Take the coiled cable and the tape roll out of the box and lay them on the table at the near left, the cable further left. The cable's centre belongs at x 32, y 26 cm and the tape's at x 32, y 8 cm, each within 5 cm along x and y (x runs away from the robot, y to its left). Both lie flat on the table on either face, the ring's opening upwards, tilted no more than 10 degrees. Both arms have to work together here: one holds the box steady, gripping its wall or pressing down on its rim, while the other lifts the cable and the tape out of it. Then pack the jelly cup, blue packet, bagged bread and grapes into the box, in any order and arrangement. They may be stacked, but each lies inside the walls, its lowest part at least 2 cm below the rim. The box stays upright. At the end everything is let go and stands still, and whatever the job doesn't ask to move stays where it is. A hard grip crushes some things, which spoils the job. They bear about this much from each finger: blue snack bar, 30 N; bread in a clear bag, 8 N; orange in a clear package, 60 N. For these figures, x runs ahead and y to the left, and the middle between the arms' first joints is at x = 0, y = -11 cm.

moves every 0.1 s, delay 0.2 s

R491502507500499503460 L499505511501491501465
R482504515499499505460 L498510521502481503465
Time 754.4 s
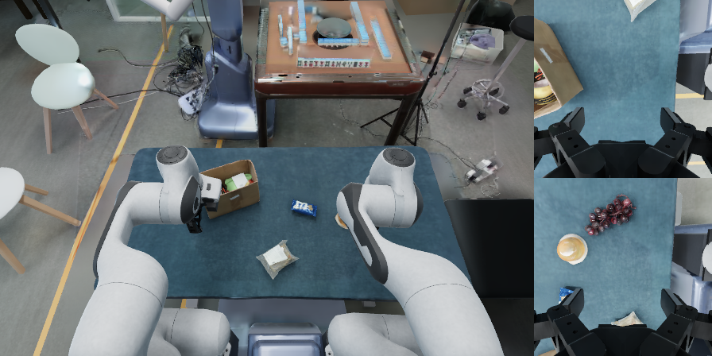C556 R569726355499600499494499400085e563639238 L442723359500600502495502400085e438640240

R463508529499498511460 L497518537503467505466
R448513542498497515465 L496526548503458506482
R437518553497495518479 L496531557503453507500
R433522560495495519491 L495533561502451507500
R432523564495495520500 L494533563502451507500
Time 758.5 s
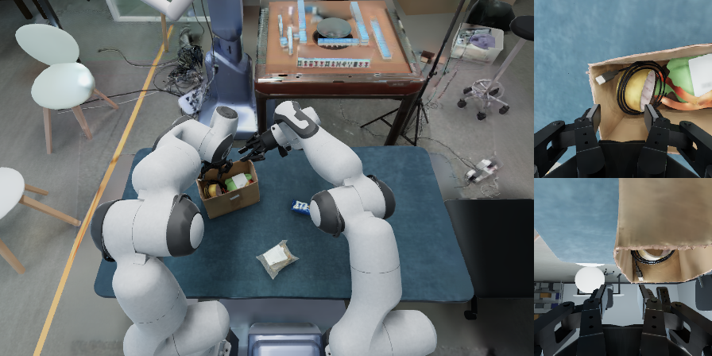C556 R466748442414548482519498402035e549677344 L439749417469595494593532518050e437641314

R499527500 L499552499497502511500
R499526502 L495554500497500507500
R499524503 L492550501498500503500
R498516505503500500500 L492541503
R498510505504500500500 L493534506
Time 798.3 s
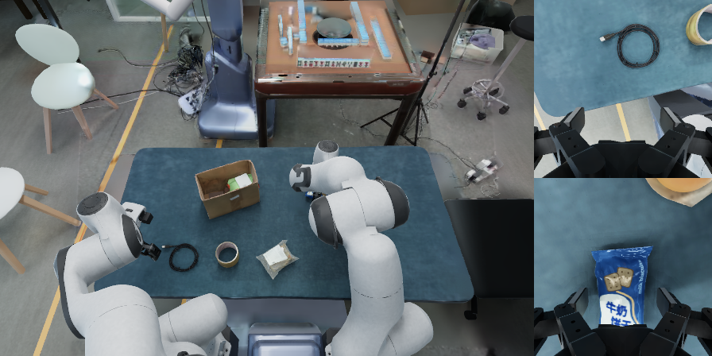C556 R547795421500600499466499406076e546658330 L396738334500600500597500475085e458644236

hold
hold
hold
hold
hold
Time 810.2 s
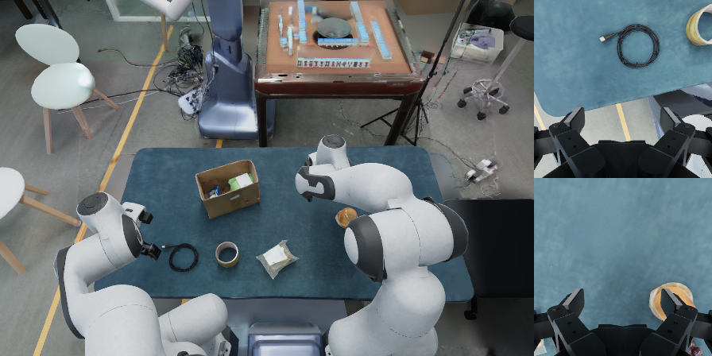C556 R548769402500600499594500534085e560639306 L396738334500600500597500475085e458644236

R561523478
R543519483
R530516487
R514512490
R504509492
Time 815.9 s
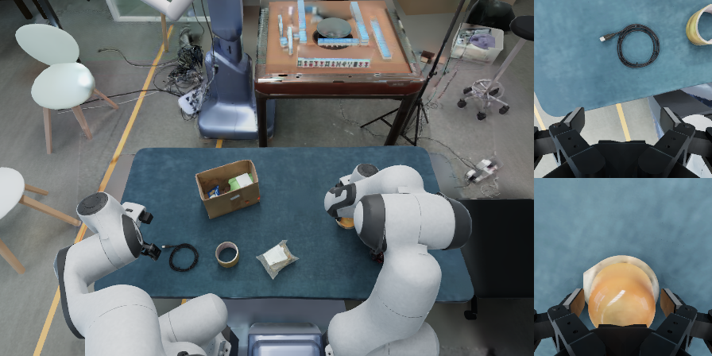C556 R576794394501600500594499534077e568646318 L396738334500600500597500475085e458644236

R500500496499500500460
R500499497499500500460
R499486497499500500460
R499474497
R490458500
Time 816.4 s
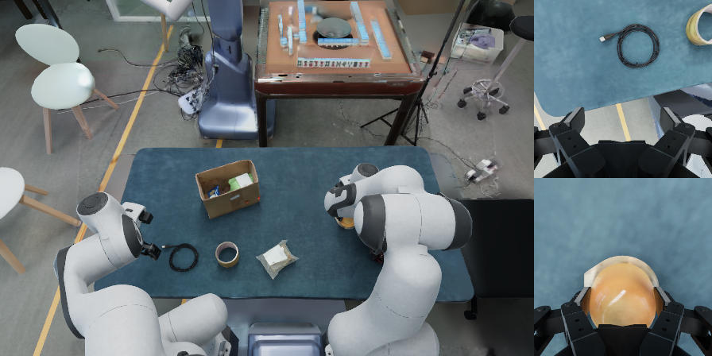C556 R576793394500600500594499534067e568645317 L396738334500600500597500475085e458644236

R482446503
R459443506
R439444509
R424448511
R418452513
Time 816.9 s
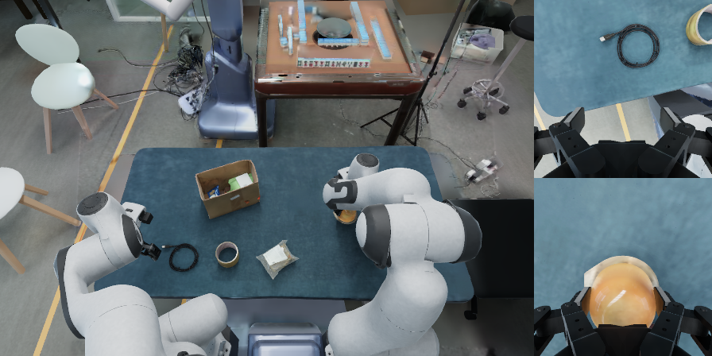C556 R570780394499600499594501535067e566640308 L396738334500600500597500475085e458644236

R418454517
R421455519
R424455521
R424455522
R423458523
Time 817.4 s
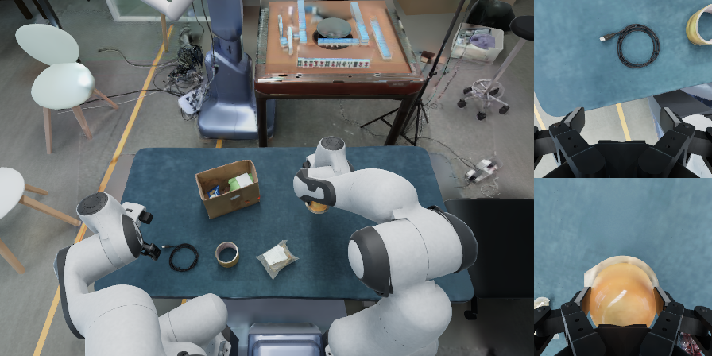C556 R539762397499600499594501535067e559636299 L396738334500600500597500475085e458644236

R421462524
R418472525500500501490
R415483527498500503490
R412496529497500506490
R408505531495501508490
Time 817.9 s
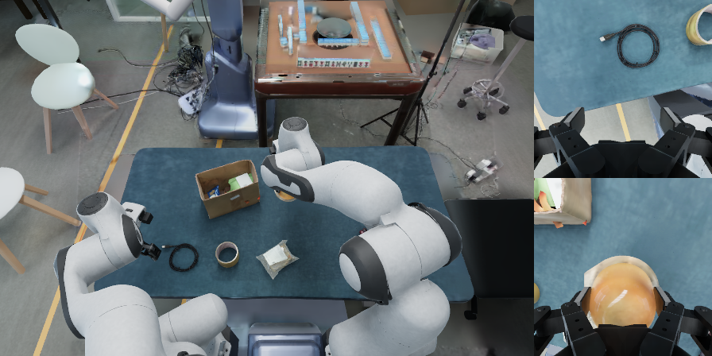C556 R509745401497600500593503536067e554637300 L396738334500600500597500475085e458644236

R404511531494502511490
R401513530493502512490
R401512529493502512490
R400511528493502512490
R408510527494502510490
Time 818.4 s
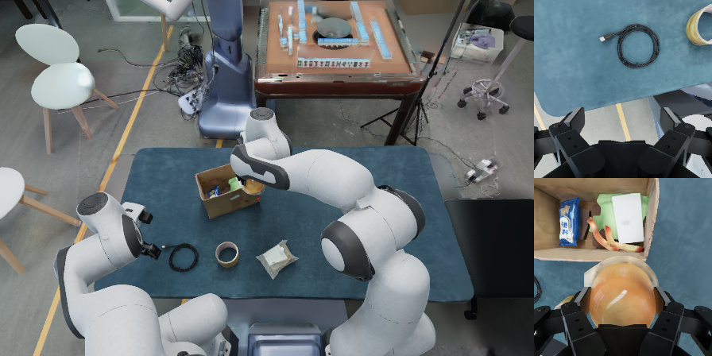C556 R477744407486599495592515537067e547645313 L396738334500600500597500475085e458644236

R416509525495503509490
R434509522496503507490
R448508519496503506490
R467507515497502504490
R480505512498502502490
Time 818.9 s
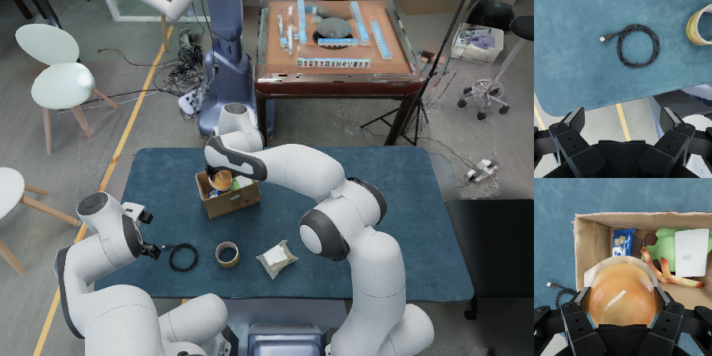C556 R448745412474596490589527536067e538658326 L396738334500600500597500475085e458644236

R488504510498502501490
R491504507
R491504506
R491505505
R492505505
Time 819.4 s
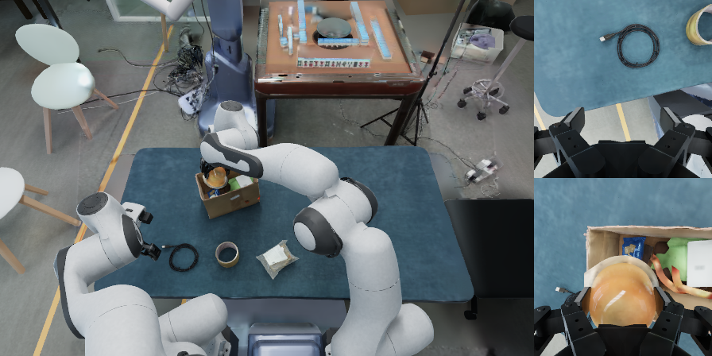C556 R444746414472595489588530536067e535663329 L396738334500600500597500475085e458644236

R494505505
R497503504
R500500503
R502498501
R502497500
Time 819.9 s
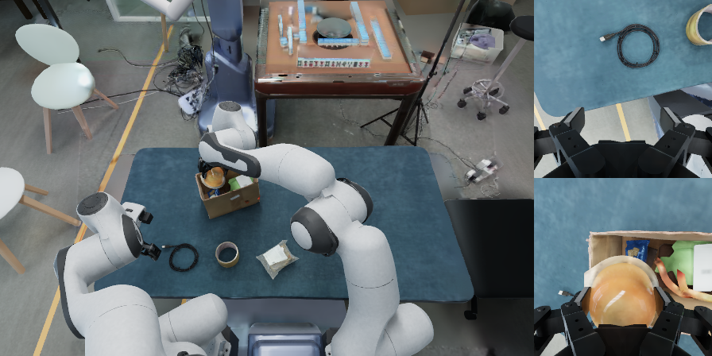C556 R441748416471595488589531534067e534666331 L396738334500600500597500475084e458644236

R502497499
R502498498
R502499498
R502499498
R502499498
R502499498
R502499498
R502510498
R502522498
R503536498
R501546500
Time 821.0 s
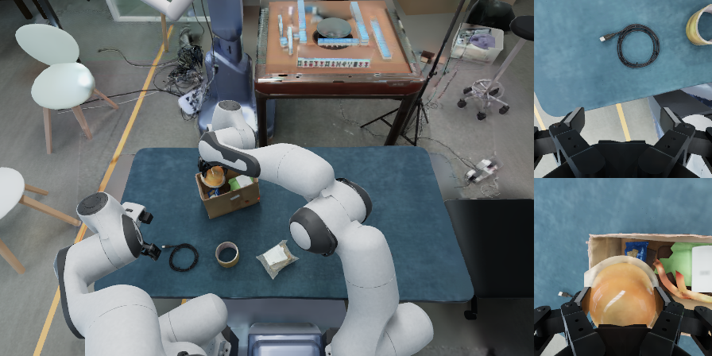C556 R441748416472595488589531534067e533666331 L396738334500600500597500475084e458644236

R498551502
R495552502
R491549502
R489545501502499502490
R488537501503498502490
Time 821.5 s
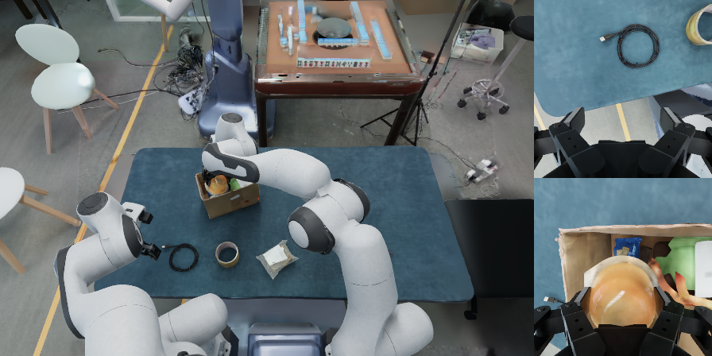C556 R442762415473595487590530532067e532669333 L396738334500600500597500475084e458644236

R489530502503498502490
R491525502503498501490
R492522503503498501490
R494516504503498501490
R495512505503498501490
